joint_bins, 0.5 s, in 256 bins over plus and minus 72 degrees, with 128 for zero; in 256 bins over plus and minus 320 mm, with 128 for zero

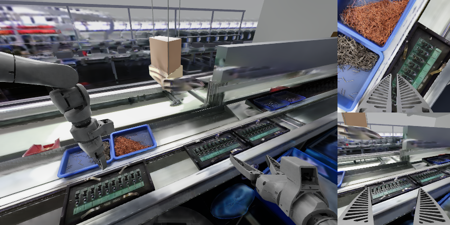R joints -144 5 9 -166 5 -24 8, 215 -260 186, 93 0 -36, 0 -100 -1, 119. L joints -58 63 146 -113 -107 64 9, 258 325 78, 1 0 -100, -58 -81 0, 10. Base. Camera -116 26 595, 84 2 -54, 1 -100 -1

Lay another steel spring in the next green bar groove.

128 128 128 128 128 128 128 253 118 127 147 125 204 112 61 24 128 128 128
